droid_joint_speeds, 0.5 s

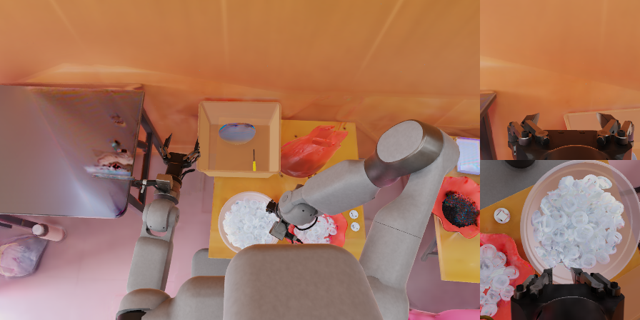R joints 47 69 -123 123 13 -26 -17, 305 -94 139, 14 13 -98, 46 87 18, 28. L joints 76 -73 -27 -116 -17 23 -2, 539 207 279, 96 -15 -26, -15 -99 1, 88. Camera 80 26 1328, 34 0 -94, -1 -100 0

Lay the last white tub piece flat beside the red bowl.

[-0.17, 0.11, 0.12, -0.10, 0.06, -0.14, -0.01, 0.69, 0.00, 0.00, 0.00, 0.00, 0.00, 0.00, 0.00, 0.00]
